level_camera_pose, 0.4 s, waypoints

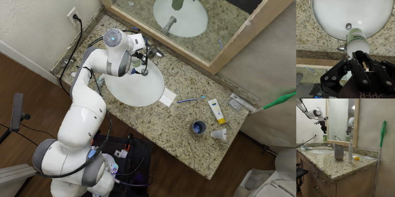R -72 974 435, 15 96 25, -86 0 50, 27. Camera 1241, 0 98 19, 100 0 0
R482743359515596525414500550027

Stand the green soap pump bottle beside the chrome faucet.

R477760395512596527408500540000
